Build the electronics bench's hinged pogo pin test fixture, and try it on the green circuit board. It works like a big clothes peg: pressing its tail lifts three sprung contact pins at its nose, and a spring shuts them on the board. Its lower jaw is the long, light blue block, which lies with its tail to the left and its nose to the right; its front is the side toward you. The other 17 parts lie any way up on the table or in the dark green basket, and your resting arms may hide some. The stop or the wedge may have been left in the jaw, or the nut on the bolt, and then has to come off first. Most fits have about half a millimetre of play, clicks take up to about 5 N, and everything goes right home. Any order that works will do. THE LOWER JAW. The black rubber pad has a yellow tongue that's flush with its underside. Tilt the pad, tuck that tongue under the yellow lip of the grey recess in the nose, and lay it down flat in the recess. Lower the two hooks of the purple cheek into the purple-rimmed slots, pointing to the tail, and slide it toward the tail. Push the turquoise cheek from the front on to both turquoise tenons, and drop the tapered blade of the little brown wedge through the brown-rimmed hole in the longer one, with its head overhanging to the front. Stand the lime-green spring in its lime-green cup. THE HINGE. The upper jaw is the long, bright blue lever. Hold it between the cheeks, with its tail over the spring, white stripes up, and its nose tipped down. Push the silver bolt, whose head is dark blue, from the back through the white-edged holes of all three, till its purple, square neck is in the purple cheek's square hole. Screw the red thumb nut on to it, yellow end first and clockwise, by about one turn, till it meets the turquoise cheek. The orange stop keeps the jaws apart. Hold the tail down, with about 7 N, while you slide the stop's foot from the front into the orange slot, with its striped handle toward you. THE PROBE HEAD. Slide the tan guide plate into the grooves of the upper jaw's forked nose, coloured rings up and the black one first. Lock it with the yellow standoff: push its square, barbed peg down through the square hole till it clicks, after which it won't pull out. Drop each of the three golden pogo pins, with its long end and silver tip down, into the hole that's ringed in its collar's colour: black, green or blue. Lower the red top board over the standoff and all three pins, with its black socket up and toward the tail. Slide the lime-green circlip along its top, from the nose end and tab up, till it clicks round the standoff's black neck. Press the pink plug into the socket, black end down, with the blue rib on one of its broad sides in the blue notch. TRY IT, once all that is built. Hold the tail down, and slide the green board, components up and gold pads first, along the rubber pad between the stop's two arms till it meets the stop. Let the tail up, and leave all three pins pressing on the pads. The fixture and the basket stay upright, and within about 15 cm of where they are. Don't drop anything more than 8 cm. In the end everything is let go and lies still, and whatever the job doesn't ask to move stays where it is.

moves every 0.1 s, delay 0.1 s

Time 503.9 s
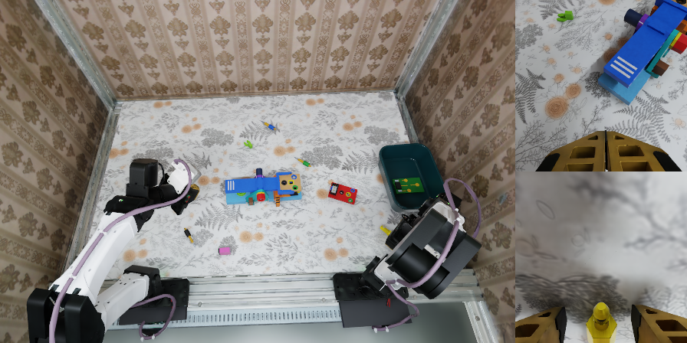C561 R592736319489599513431501428045 L445701347554567551569500428000

R498501501500501501463
R499501502500500501482
R500500502501500500491
R500500502501500500491
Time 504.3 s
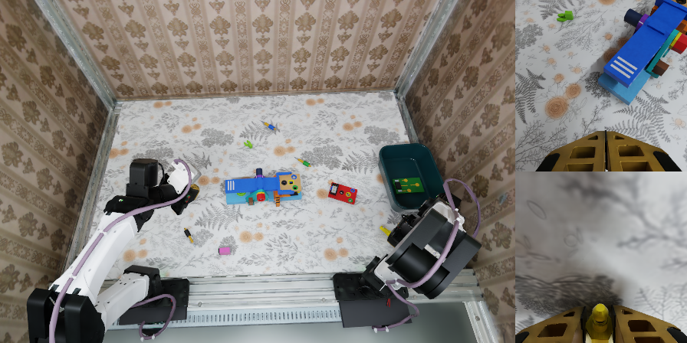C561 R592736318488599512430500428018 L445701347554567551569500428000

R500500502501500500491
R500500502
R500500502
R500500502
R500500502
R500500502
R500500502
R500500502
R500500502
R488489492495502505490
R476478482490504510490
R473462486491505508490
R477448497494506503490
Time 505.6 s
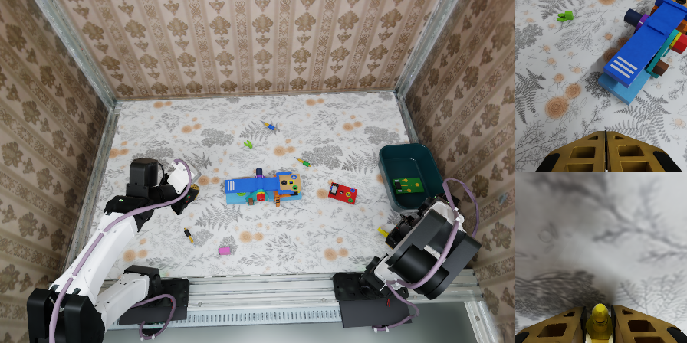C561 R588733315483598507429492430018 L445701347554567551569500428000

R481441514501502496490
R482442523504499493490
R483453520505496491490
R486463515506494490490
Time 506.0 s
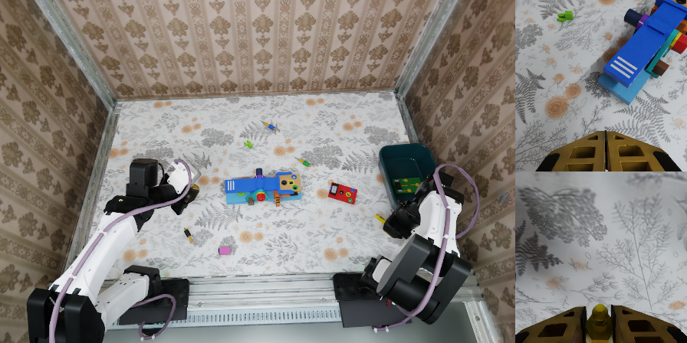C561 R583716324491599513433503425018 L445701347554567551569500428000

R489473508507492488490
R491476506509490486490
R492476507511488484490
R493477508512487483490
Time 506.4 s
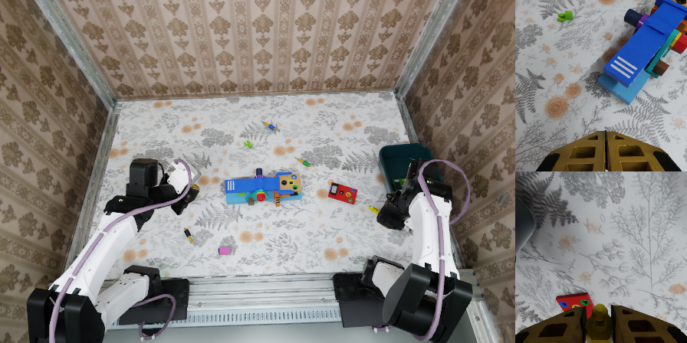C561 R577710327502598522448520417018 L445701347554567551569500428000

R494480509512487483490
R495481510513487482490
R494483511513487482490
R494481514515486482490
